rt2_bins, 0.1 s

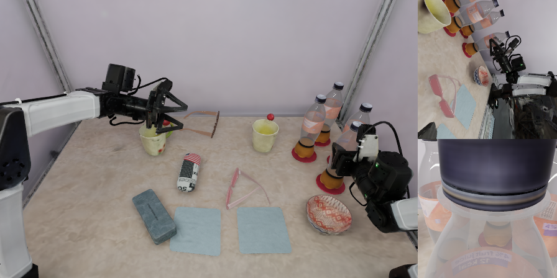R 371 -390 161, 100 -4 -7, -4 -100 1, 62. L 401 85 247, -3 -97 -23, -39 -20 90, 94. Camera -170 3 654, 76 0 -65, 0 -100 0

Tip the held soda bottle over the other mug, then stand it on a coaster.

0 128 128 128 128 128 128 165 128 128 128 128 128 128 1
